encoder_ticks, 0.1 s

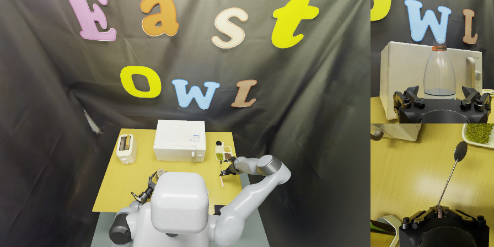R joints 62 45 -151 95 123 -20 -20, 412 -336 91, 7 31 -95, 29 -91 -28, 9. L joints 89 -75 -34 -90 -18 -34 36, 386 156 130, 84 -52 14, -53 -85 1, 89. Camera -72 -51 1382, 62 2 -78, 3 -100 0
2749,2556,332,3123,3446,1821,1820,9,3065,1191,1665,1020,1838,1656,2460,89

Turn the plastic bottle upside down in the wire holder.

2777,2514,329,3141,3383,1869,1763,0,3048,1187,1674,1030,1848,1663,2452,89
